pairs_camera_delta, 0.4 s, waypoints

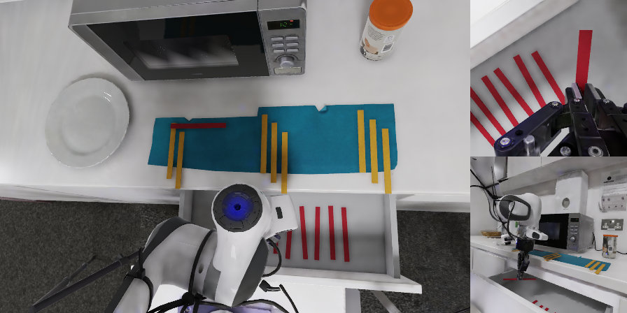R 49 174 763, 14 31 94, -82 -50 29, 11. Camera 714, -20 -21 -96

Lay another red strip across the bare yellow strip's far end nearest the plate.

position x=-45 y=-46 z=-110 rotation rx=+10.2 ry=+10.4 rz=+26.4 grip=-11
